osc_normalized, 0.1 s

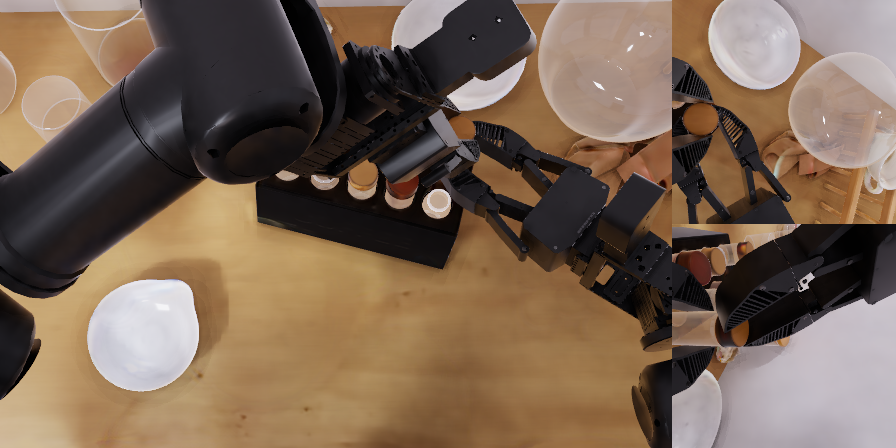R 409 -121 137, 64 75 -17, 76 -65 0, 28. L 409 -110 178, 25 -46 -85, -89 -45 -1, 28. Camera 149 -4 858, 25 0 -97, 0 -100 0

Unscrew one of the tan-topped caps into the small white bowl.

[0.000, 0.000, 0.000, 0.000, 0.000, 0.000, 1.00, -0.001, -0.002, 0.005, 0.000, -0.006, 0.105, 1.00]
